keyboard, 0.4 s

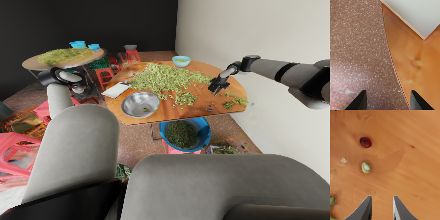R 342 380 528, -2 100 6, -67 -6 74, 18. L -429 340 457, -21 77 60, 94 -1 34, 37. Base. Camera 468, 0 72 70, 100 0 0

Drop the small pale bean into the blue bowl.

R> d15 f8 s5 k2 q5 l1 B 0 0 -0.1
